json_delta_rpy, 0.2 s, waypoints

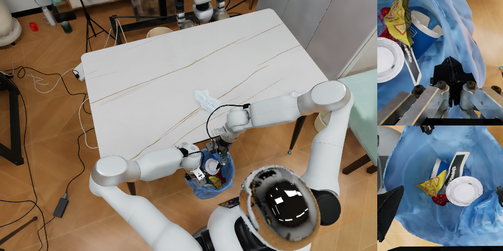R 372 -58 719, -12 34 -93, 99 -3 -14, 101. L 331 41 629, -7 -12 -99, -26 96 -10, 4. Camera -30 214 1936, 45 -16 -88, -34 -94 0

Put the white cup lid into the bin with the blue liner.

{"right": {"position": {"x": 0.3, "y": -0.2, "z": 0.3}, "rotation": {"roll": 0.0, "pitch": -0.1, "yaw": 0.0}}, "left": {"rotation": {"roll": -0.1, "pitch": 0.0, "yaw": 0.1}, "grip": 0.00}}
